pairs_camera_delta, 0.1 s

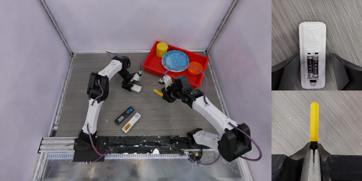R 180 37 923, -51 -4 86, 66 -66 36, 13. L -24 -30 1087, 59 62 52, -41 78 -46, 64. Camera 953, -2 -49 -87

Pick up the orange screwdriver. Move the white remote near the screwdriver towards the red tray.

R: rotation rx=+0.0 ry=+0.0 rz=-0.1 grip=-13 | L: position x=+0 y=-2 z=+1 rotation rx=+0.6 ry=-0.1 rz=+0.1 grip=+1
